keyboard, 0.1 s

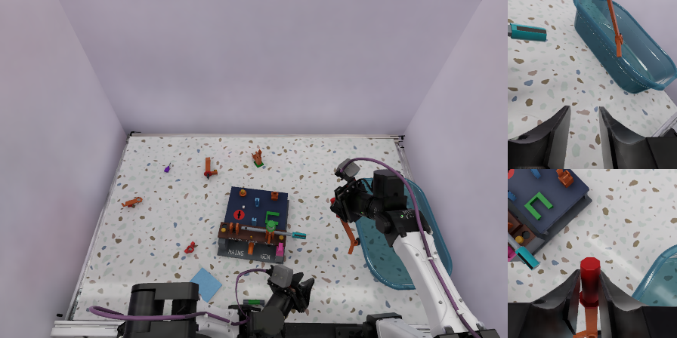R 225 780 411, -50 61 61, 78 1 62, 18. L 134 869 233, 59 9 80, 75 -45 -50, 31. Camera 996, -1 83 56, 100 1 0

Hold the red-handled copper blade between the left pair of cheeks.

R> a11 f3 s8 i2 q2 j2 x18 L> d2 f5 w4
